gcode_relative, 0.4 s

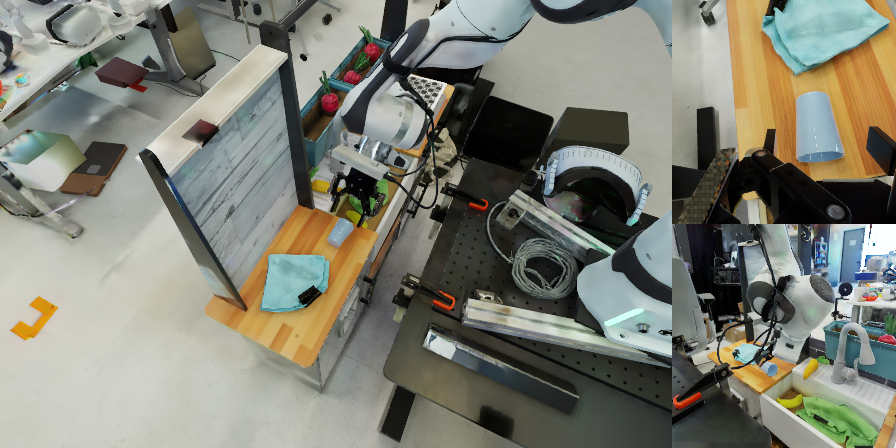R 563 -3 66, 6 64 -76, 99 -11 -2, 75. Camera 323 494 854, 27 -49 -83, -88 -48 0

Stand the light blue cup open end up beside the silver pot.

G91 G1 X-0.2 Y0.6 Z-0.6 A0.1 B0.0 C-0.2 S74.3
